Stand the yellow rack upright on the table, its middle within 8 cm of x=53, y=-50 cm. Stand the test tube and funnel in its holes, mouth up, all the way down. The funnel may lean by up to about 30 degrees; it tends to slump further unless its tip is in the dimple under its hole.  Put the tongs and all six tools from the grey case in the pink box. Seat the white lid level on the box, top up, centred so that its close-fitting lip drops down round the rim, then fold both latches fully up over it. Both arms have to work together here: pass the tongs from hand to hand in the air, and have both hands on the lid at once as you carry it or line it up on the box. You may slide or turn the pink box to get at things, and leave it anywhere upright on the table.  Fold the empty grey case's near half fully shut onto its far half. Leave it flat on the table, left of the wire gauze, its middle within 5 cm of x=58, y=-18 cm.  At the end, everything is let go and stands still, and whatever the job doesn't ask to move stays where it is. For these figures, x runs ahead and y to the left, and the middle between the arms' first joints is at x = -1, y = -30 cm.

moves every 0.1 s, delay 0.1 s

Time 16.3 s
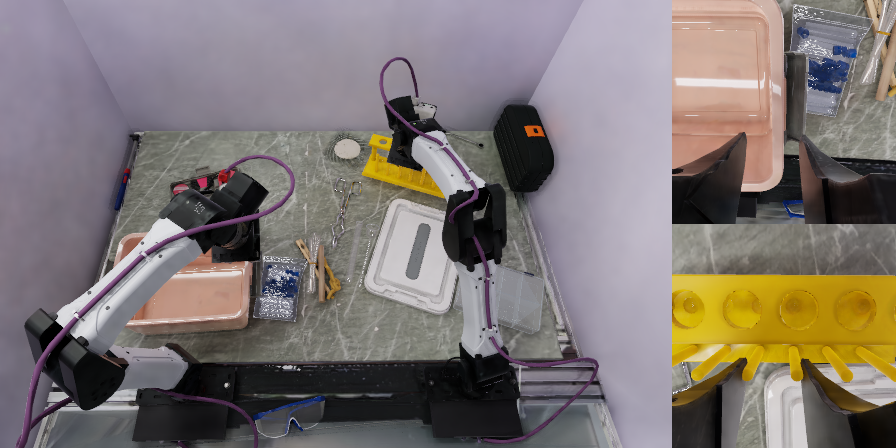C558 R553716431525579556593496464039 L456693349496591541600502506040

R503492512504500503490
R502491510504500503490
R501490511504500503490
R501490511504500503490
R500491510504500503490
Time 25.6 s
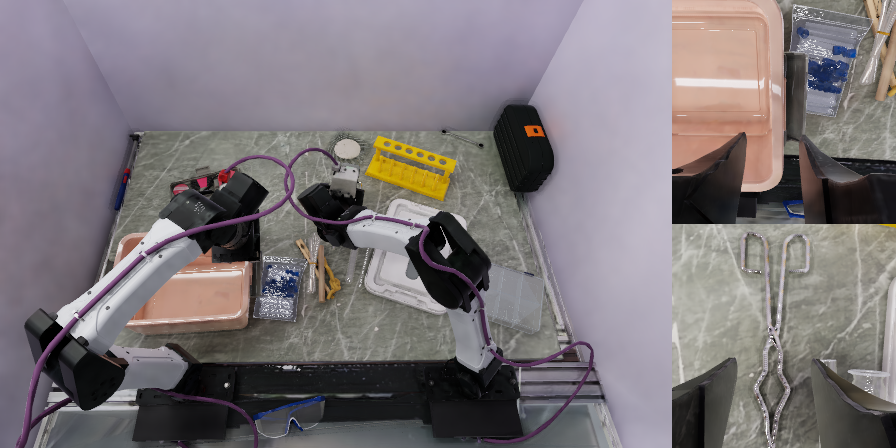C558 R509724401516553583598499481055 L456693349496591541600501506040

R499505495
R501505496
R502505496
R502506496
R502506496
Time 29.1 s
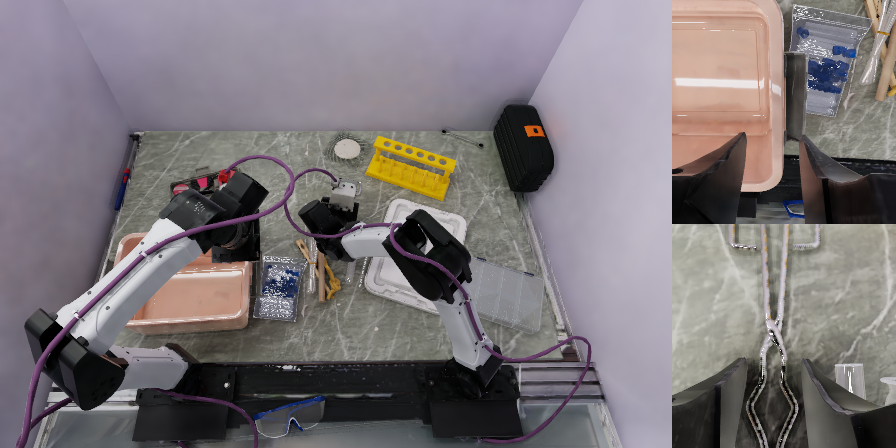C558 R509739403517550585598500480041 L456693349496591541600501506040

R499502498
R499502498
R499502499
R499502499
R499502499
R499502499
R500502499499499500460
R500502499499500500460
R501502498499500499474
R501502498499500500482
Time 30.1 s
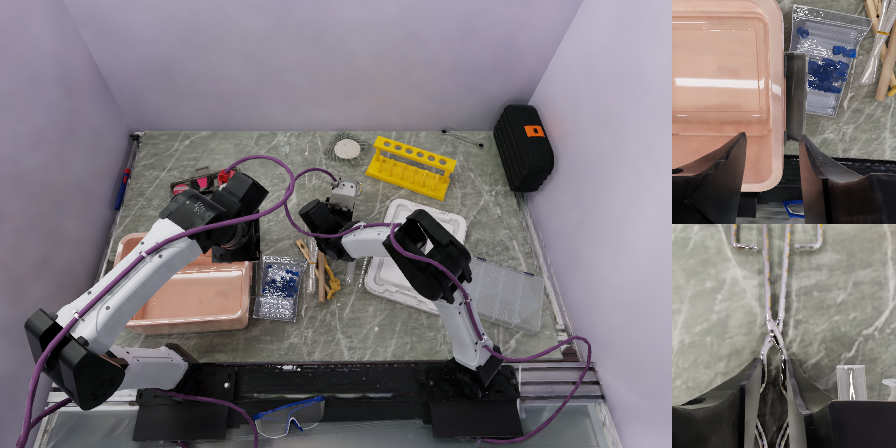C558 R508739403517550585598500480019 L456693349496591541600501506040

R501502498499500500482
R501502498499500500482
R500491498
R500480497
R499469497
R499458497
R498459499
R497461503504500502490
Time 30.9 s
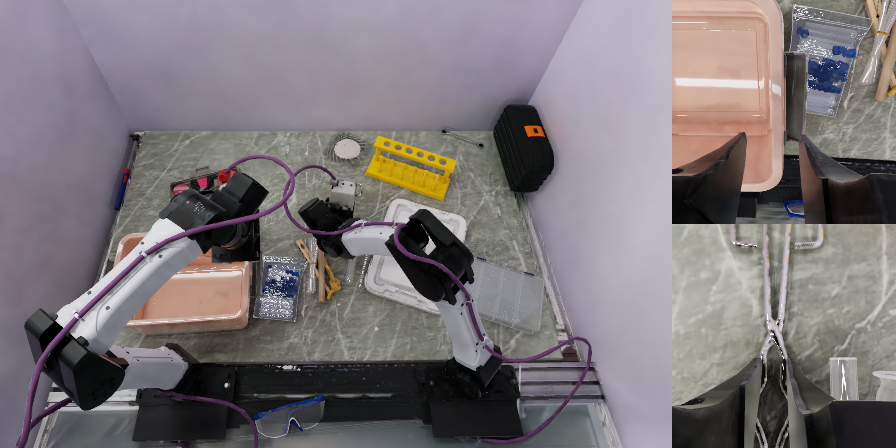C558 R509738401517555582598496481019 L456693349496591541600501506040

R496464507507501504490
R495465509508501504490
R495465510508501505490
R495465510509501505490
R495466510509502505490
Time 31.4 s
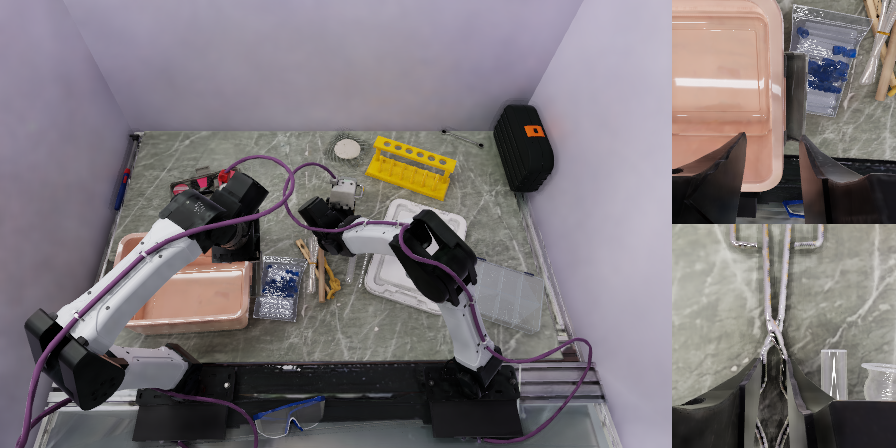C558 R510737399518557580598495482019 L456693349496591541600501506040

R494470510509502504490
R497480509507502503490
R498490507505502501490
R501496504503502500490
R501499503
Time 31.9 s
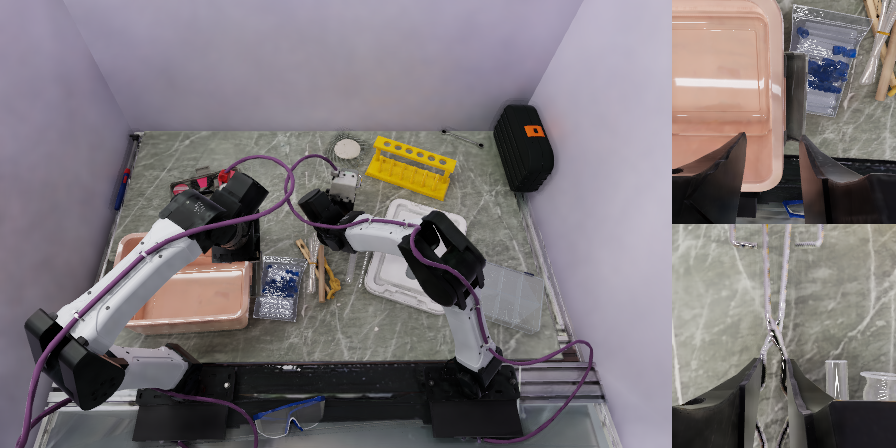C558 R508729402515553584598501482019 L456693349496591541600501506040

hold
hold
R500503500
R500504499
R500505498
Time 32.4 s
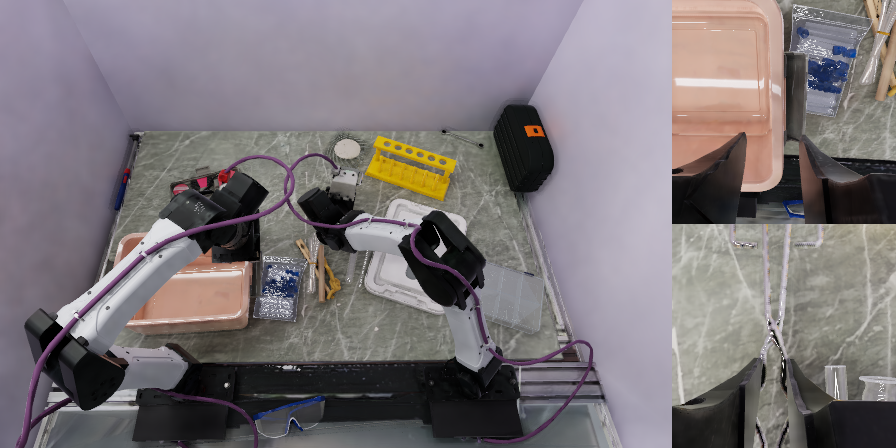C558 R508728403516551585598501480019 L456693349496591541600501506040

R500504499
R500504499
R500504498
R500491495499492499490 L502498505502507500500
R500477492499485499490 L504496509504514499500
R498464488499478499490 L508493513506521499500
R495452486500473501490 L509492515507525498500
R490450487501471503490 L510492517508527498500
R490459486500469502490 L509492518508528499500
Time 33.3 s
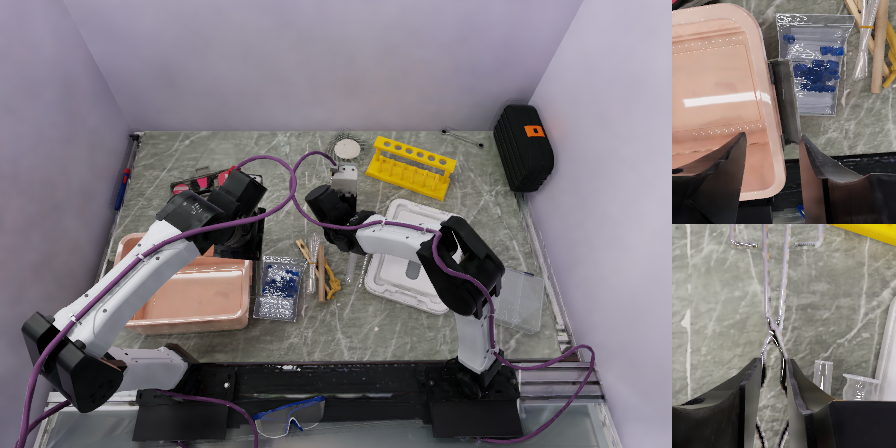C558 R508718399504551586600499497019 L458692352505589545599500489040

R490473484498469500490 L510492518508528499500
R489482482497467499490 L511492518509529499500
R488486480498467499490 L512491518509529498500
R488486479498466500490 L512491518509529498500
R487486479499466501490 L513490518509529497500
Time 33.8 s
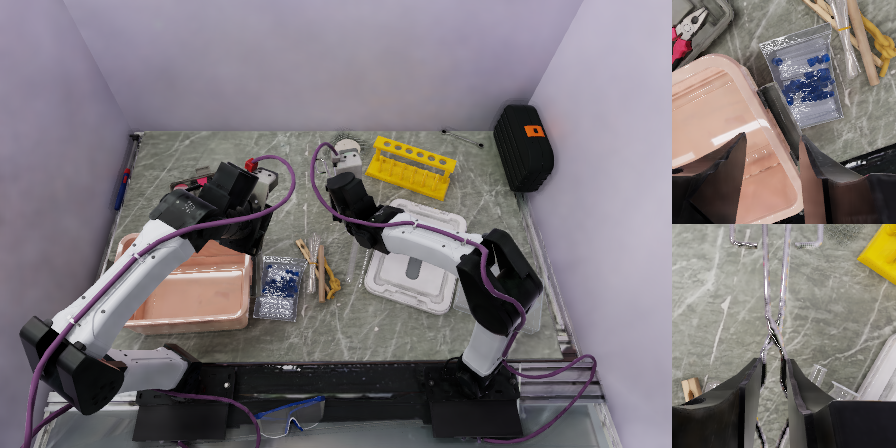C558 R507707396480551584597499524019 L461690356519586547592501462040

R486485479499466502490 L513490518509530497500
R486487477499466501490 L514489519510530497500
R486489475499465501490 L516489519510531497500
R487491473498465501490 L517488520510531497500
R488493472498465501490 L517486521510531496500
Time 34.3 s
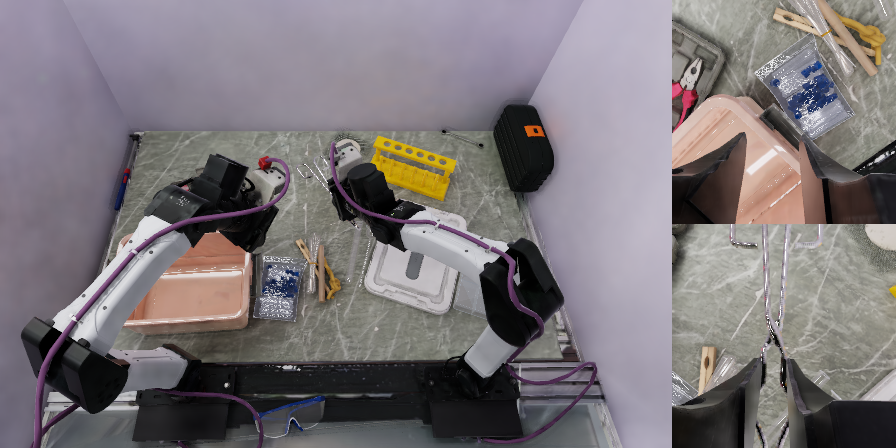C558 R504701392455551573585499553019 L463688360535582545576503435040

R488493472498465501490 L517482522511530496500
R487490471498464501490 L518480522512530495500
R486487471499464502490 L518480521512531495500
R486481472500464503490 L518481520511531495500
R485477473500464504490 L516482519511531495500
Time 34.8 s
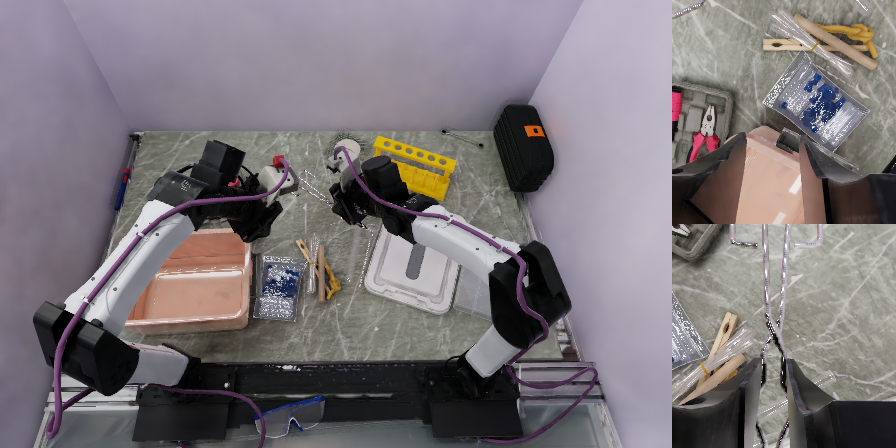C558 R503700386434555551561499579019 L468686366551578536549508413040

R486478472500464504490 L516484516510531495500
R488484475499471504490 L512487509507524496500
R489490474498473504490 L511488507506522496500
R490497474496474503490 L510488506505521496500
R491496476495475503490 L509488507505520496500
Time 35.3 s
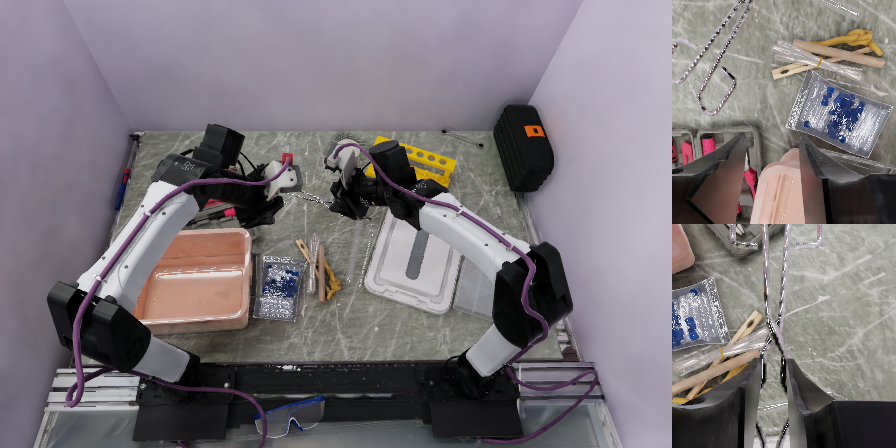C558 R501693382422553533536497593019 L472684371561574527523515404040

R491495478496476503490 L508489508504519496500
R492497478495476503490 L508491505503519496500
R492497476495476503490 L508490505503519496500
R493498477494478503490 L507490504503517496500
R494500479494483504490 L506492501502512496500
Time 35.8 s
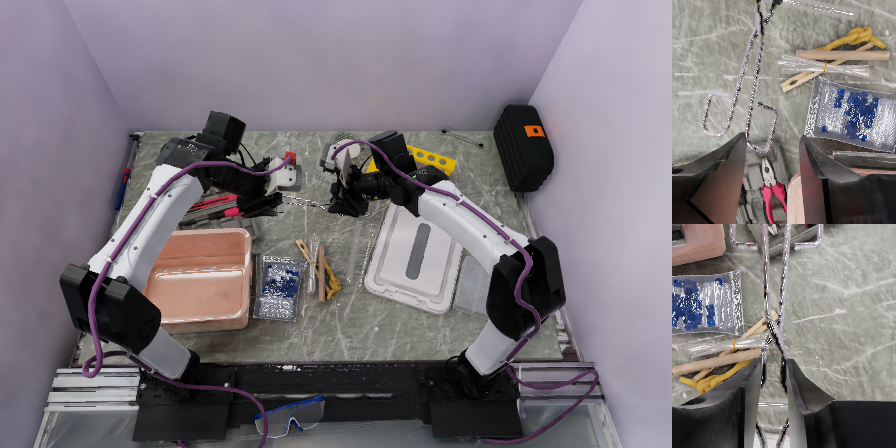C558 R499690380418554518519496598019 L474682374566573519506520402040

R496501481494487504490 L504493499500508496500
R496502484494490505490 L503494498499505496500
R496501486494491505490 L503493499499503496500
R495500487494492505490 L503493500499503496500
R495500488494493505490 L502494500499502496500
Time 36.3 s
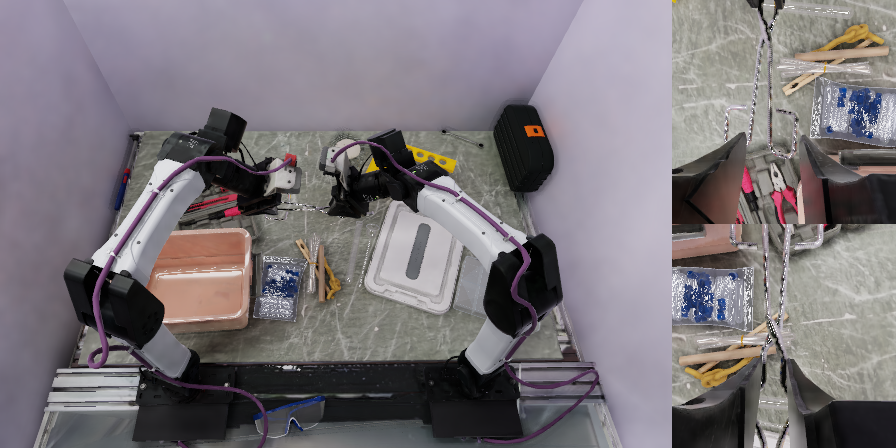C558 R499690377417555510510496599019 L475681374568572514497522402040

R495499490495494504490 L502495500499502496500
R495497492497496504490 L501497500499501497500
R497496494498497503490 L501499499
R498496497 L501499500
R499497499
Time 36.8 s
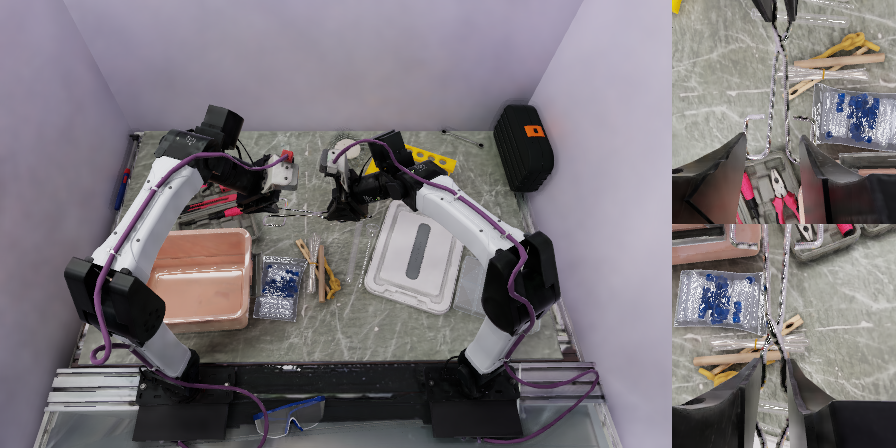C558 R498691375415552503504501600019 L475680374571570512496521402040

hold
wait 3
L506510501
L511517502
L513521502500500499500
L513525501
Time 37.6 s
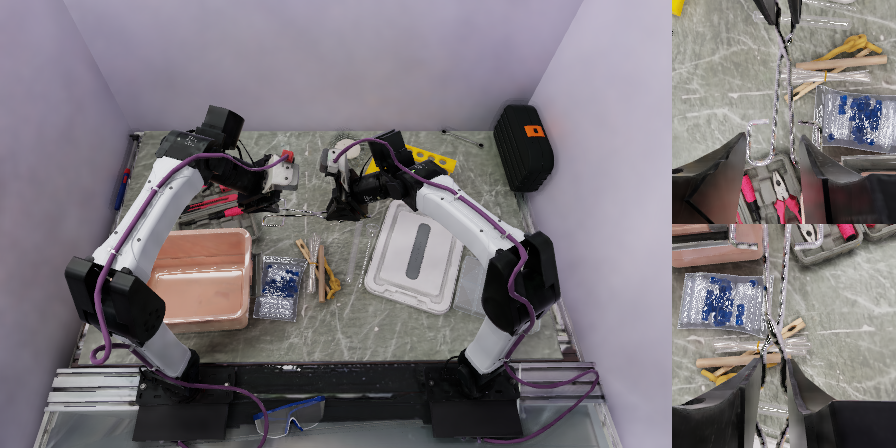C558 R498690374414551502504502600019 L476681375571569512496521402040

L513522501
L512519501
L511517501
L510516501
L508515500
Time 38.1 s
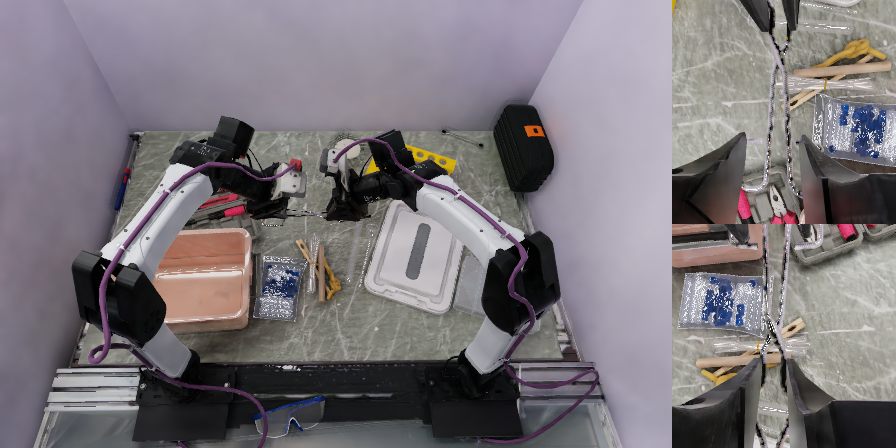C558 R498690374414551502504502600019 L479687375572569512496521402040

L508516500
L507517499
L507516499
L505514499
L504511499
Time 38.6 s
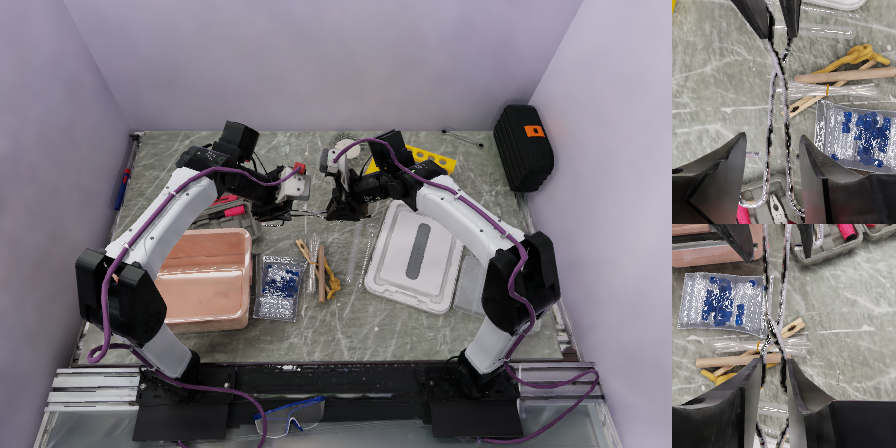C558 R498690374414551502504502600019 L481690376573568512496522402040

L502511499
L501511498
L501511498
L501511497
L501510498
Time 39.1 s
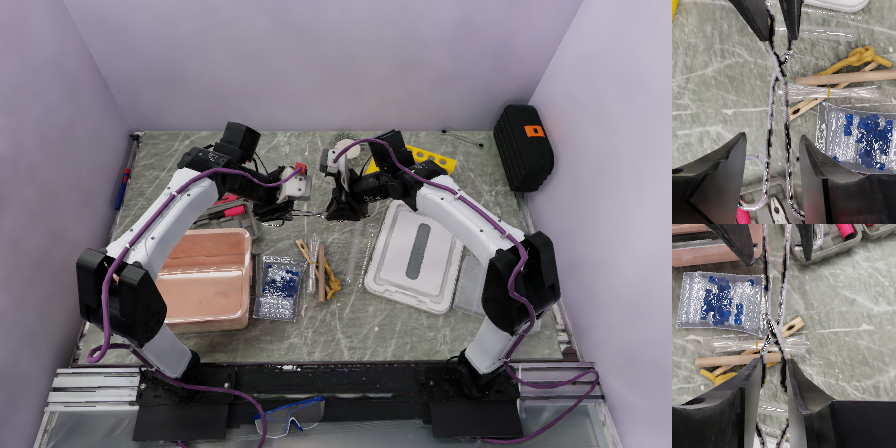C558 R498690375414552503504502600019 L482690376573567512496522403040

L500506499
L499503500
L498501500
L497501500
L497501499
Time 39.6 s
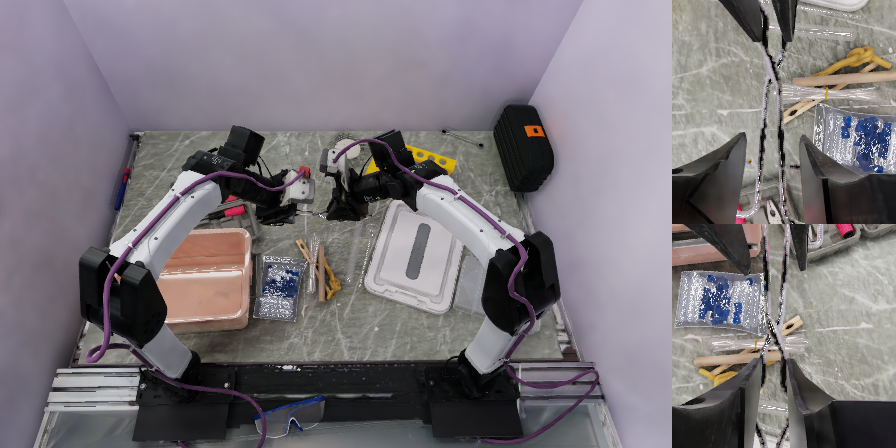C558 R498691375415552503505501600019 L483692375572568512497521402040

L497500499
L497501499
L497500499
L497501499
L498500499
L498501499
L498500499500499500460
L498500499500499500460
L499500500500500500473
L500499499500500500485
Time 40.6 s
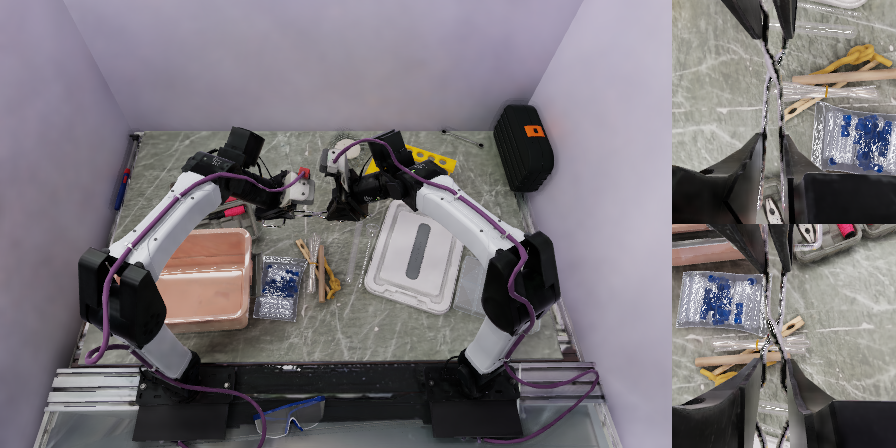C558 R498691375415552503504502600019 L482693375572569513497521402016

L501499499500500500485
L500499499500500500485
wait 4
R500500500500500500532
R500500500500500500532
R500500500500500500529
R501502500 L504496502501501497490
R502504500 L506494503502501496490
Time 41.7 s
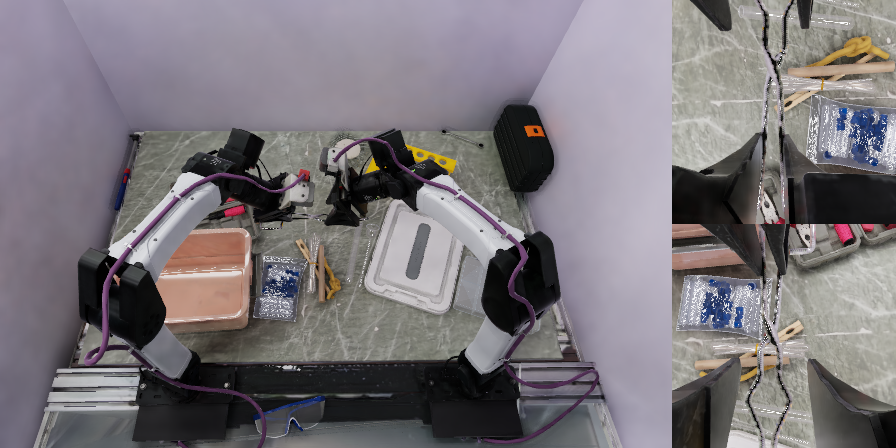C558 R498689375414550502503501600049 L481694374569571512497519402016

R502504500 L506494503502502496490
R502504500 L506494503502502496490
R510491499 L506494503502502497490
R519479499 L506494502502501497490
R526471499497503497500 L505495502501501497490
R529467496495504496500 L503496502
R521483491490505494500 L488492497501498499490
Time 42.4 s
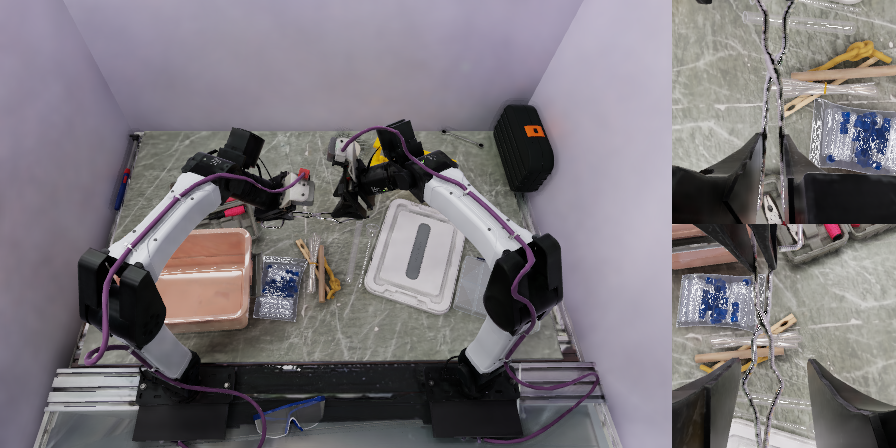C558 R502683377414551506508501600049 L482693375571569513497521402016

R514500488486506492500 L474488491501495501490
R508515489484507491500 L465486488501494502490
R507521493483509490500 L456492482499492503490
R505523498484511489500 L455502477497493504490
R504526500484511489500 L452512474495493505490
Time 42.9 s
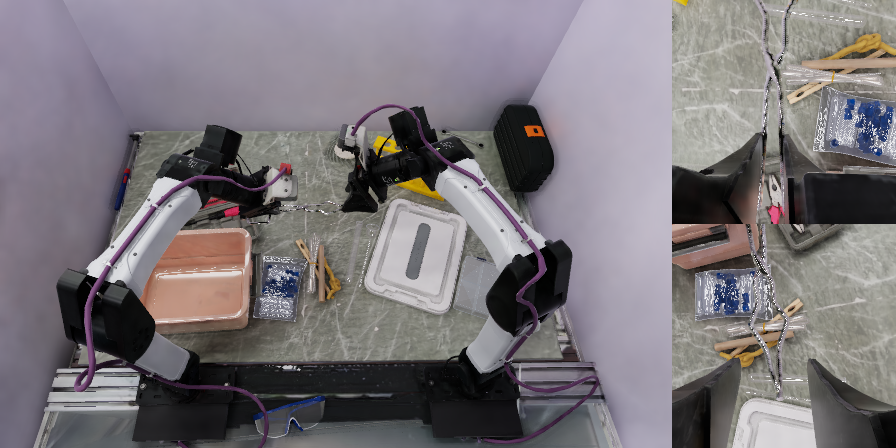C558 R507679376417555507515511598049 L473686374571567521504526404016

R503525500486509490500 L464514478495495505490
R502526500486509490500 L465512479495496504490
R502525500487510490500 L464511478496496504490
R501525501486511489500 L457513476496494504490
R501523500488509490500 L464512479496495504490
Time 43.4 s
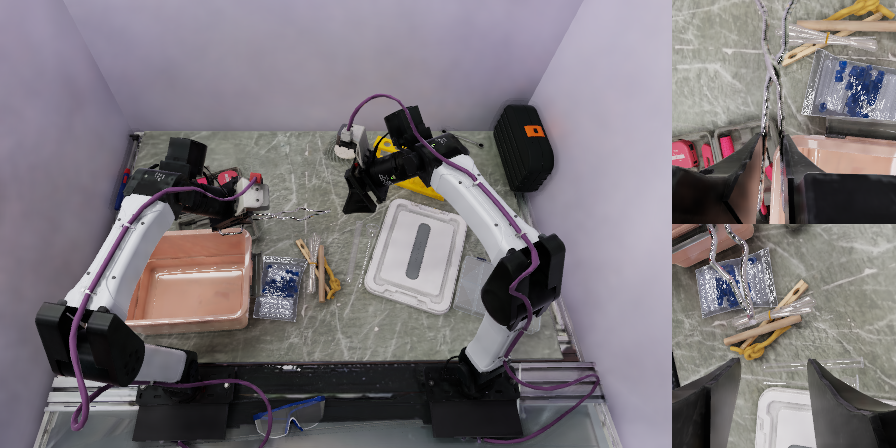C558 R508683377422562508527522594049 L459688369567569527512526404016

R502524501488510490500 L466510477496496503490
R503525500487510490500 L466511476495497503490
R503526500487512489500 L459514473494495503490
R502524500488509490500 L467513476494496503490
R502525500488510490500 L470512475494497502490
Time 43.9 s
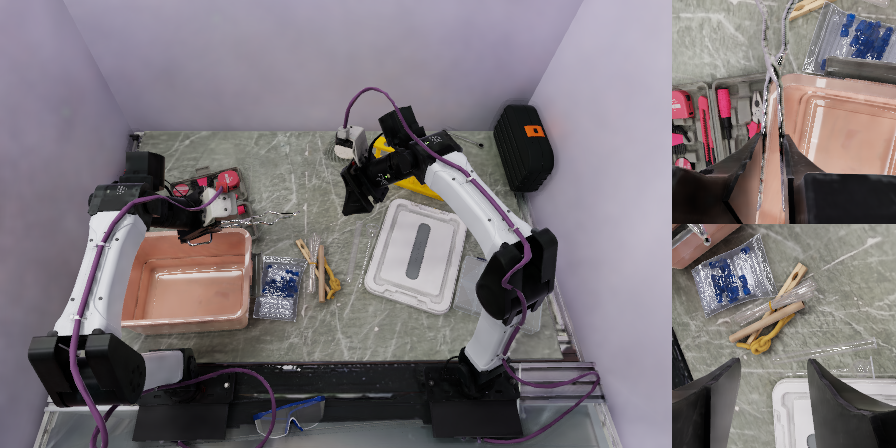C558 R509687378427568510539529587049 L443688364562570536522528407016

R502524500488510490500 L470512474494498502490
R503526500488512489500 L463513471493496502490
R502523499490510490500 L470512474493497501490
R503524499489510490500 L473513472492498502490
R503524500489511489500 L474514470492498502490
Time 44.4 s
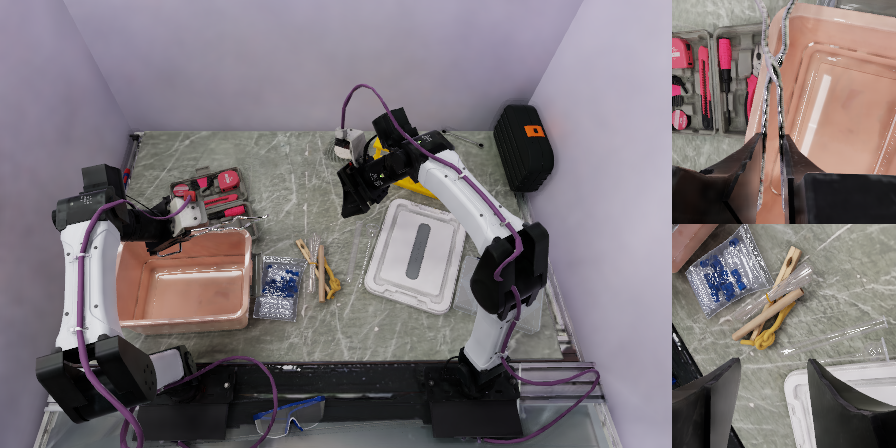C558 R510691379433574510551535579049 L428689359555572541529529409016

R504526501488512489500 L468515468491496502490
R503525500490510490500 L475513472491497502490
R504526499490511489500 L478520471489498503490
R504526499489512488500 L477526469486498505490
R504527499489513488500 L471531466484496507490
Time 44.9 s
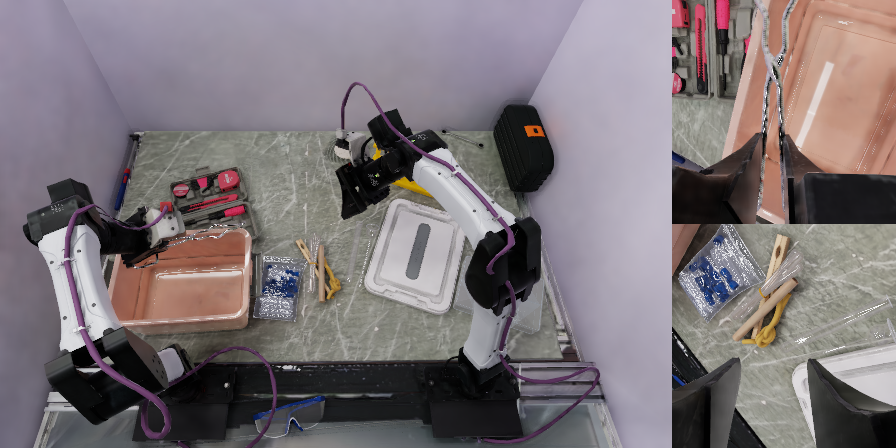C558 R511695380440579511562538568049 L417690354550575544534530411016

R505530500488514487500 L475543469481498507490
R506531499488516486500 L486552474479502505490
R506529500489515487500 L495553479479505504490
R506529500489516486500 L496555484480506504490
R507529500489516486500 L497553488482506504490
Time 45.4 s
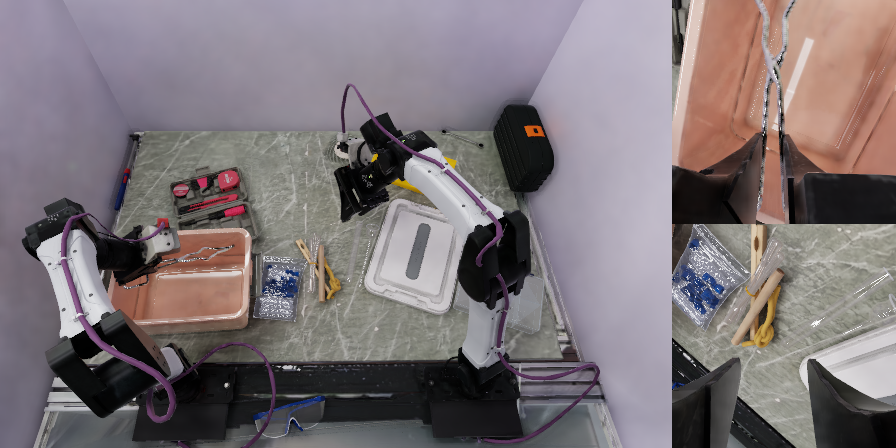C558 R512701381449585511576538553049 L410703348545582535536519409016

R507528499490515486500 L497550488484506504490
R507530498490516486500 L497552488483505504490
R508532498490517485500 L497553488484505505490
R507529498491515486500 L498546488485504504490
R508532499491517485500 L498543487487503504490
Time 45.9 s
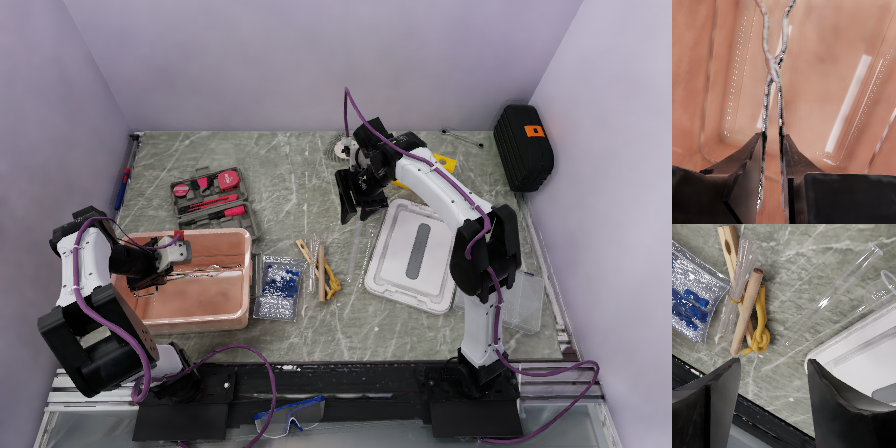C558 R513708382460591511587534535049 L410720348544587523529510405016

R509534499491519483500 L497539487489501505490
R510536499491522482500 L499540486490501505490
R511537499491522481500 L500540486489500505490
R511531498493517484500 L500531486490500504490
R511529498494517484500 L499522485490500504490
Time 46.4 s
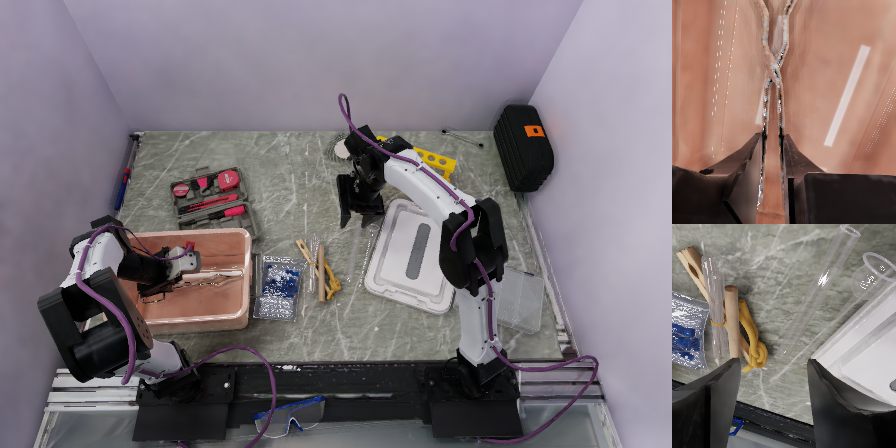C558 R514716383474596510596525512049 L410731348542588520527508404016

R511527498495516484500 L498516483489500503490
R510527497496515484500 L498513482489500503490
R510524496496511486500 L498512481489500503490
R510523495496509487500 L499512481489500503490
R511521495496508487500 L499511481489500503490
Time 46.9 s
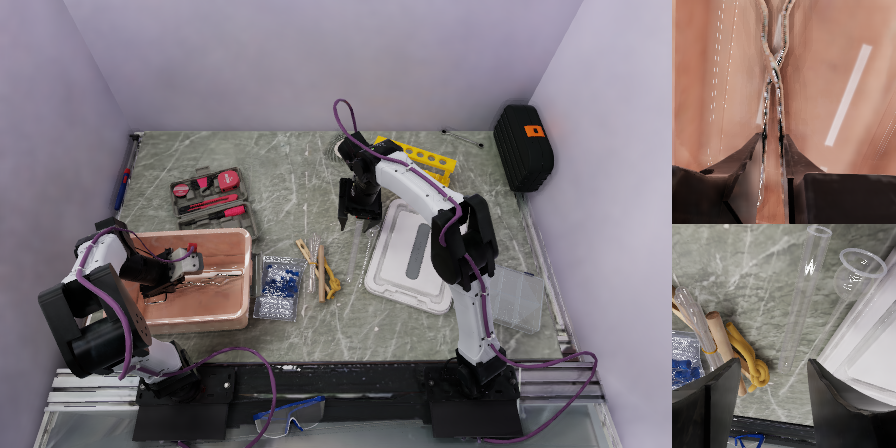C558 R515722384485598510599516495049 L410734349542589520528509404016

R511522495496508487500 L498509484491500503490
R510523495496508487500 L498505487493500502490
R510522494496508487500 L499502490495500501490
R510521494496508487500 L500500493497500500490
R510517494497505488500 L500500496
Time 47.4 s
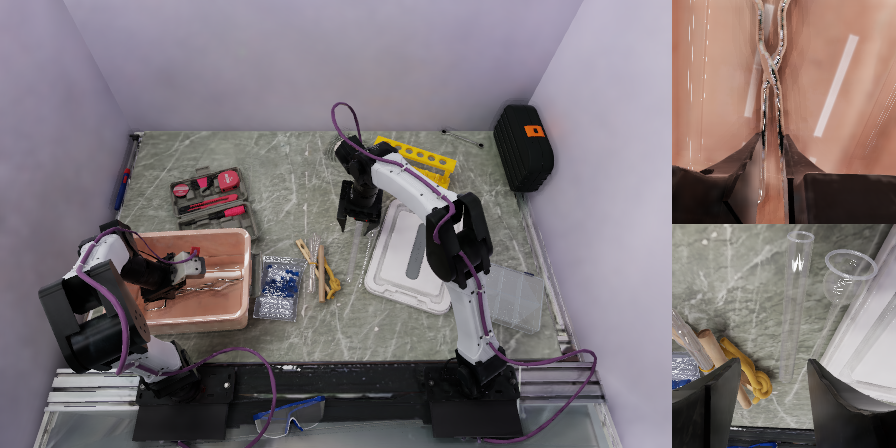C558 R516725385491599510598510485049 L410736346540591514527502404016

R510515493497503489500
R510512493497501491500
R509512493497501491500
R509512493497500491500
R509512493497500491500
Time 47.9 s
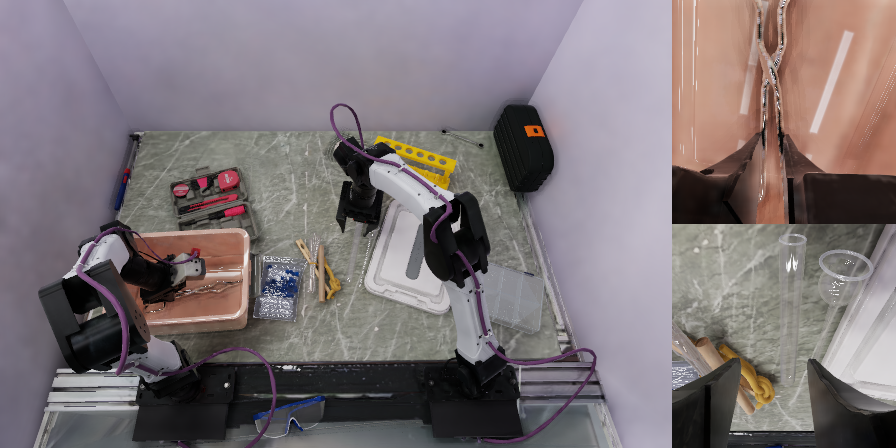C558 R516726385494599509598507481049 L410736344539591512527501404016

R508511494498500492500
R506508495498500495500
R504503498
R503501499
hold
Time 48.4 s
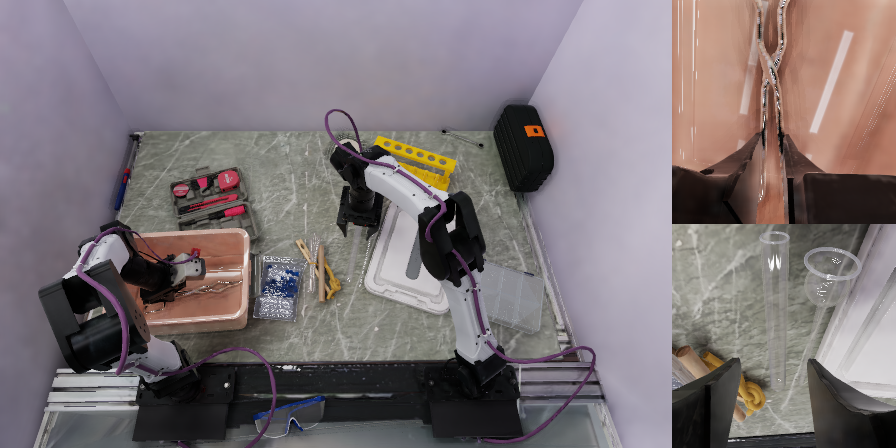C558 R518729383501600507598501482049 L410736344539591512527501404016

hold
hold
R500510497500500500481 L501499501501500500520
R500519495500501500481 L501499501501500500520
R500524495500501500486 L500484501501500500519
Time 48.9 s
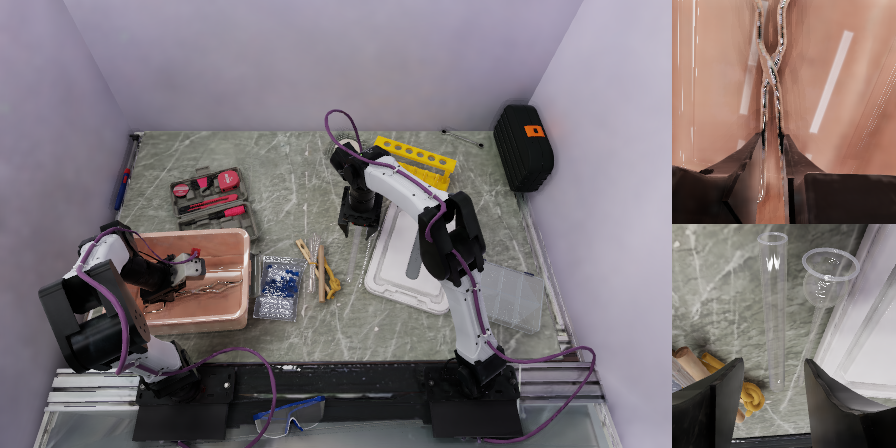C558 R519730383502600507598500481038 L410736344539591512527501404024

R498522499 L500469501
R495512504503500502500 L500470501
R495511506503500502500 L497458505504500501500
R496511505 L498454504505500502500
R498514504 L499449503506500501500
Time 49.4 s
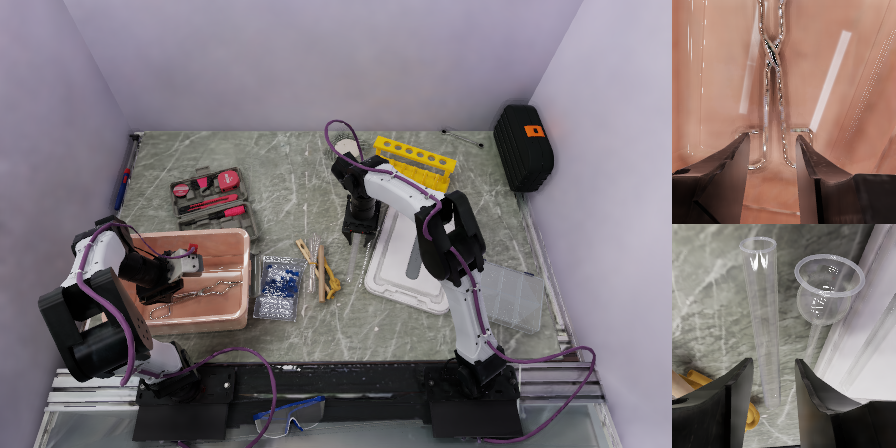C558 R519736382502600507598499480031 L410730344539591511527500404035

R499516502 L499445503508500502500
R500516502 L500445501507500501500
R499514502 L502448500506500501500
R499511503 L502460500505500500500
R499508503 L503465499505500499500
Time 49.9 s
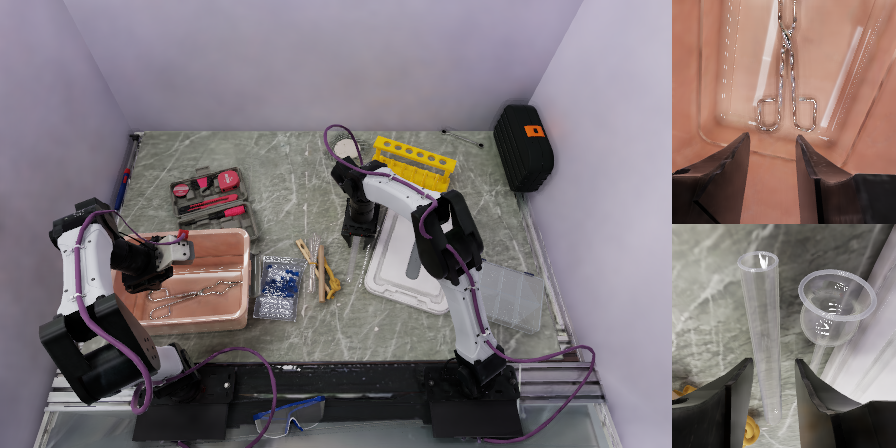C558 R519740382502600507598499480031 L409712345536592517527508404035

R500506502 L503470499504500499500
R500505501 L502469502505500499500
R500505501 L502470504507500500500
R500503501 L502473504507500500500
R500502502 L502476504506500500500
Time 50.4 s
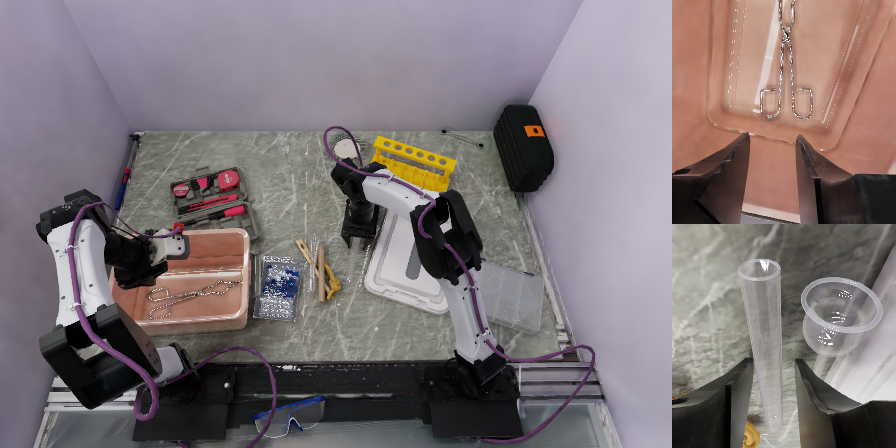C558 R519741382502600507598500480031 L409705344535592518527508404035

L502477505506500500500
L501478506506500500500
L502479505506500499500
L502479505506500499500
L502482505506500499500
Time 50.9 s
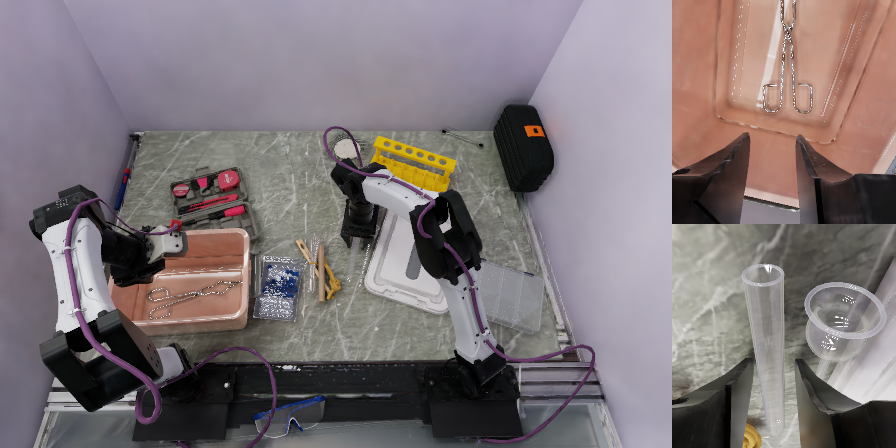C558 R519742383501600508598500480031 L409701343535592519527510404035

L501485506506500500500
L501487506506500500500
L501487506506500500500
L501487507506500500500
L501487506506500500500
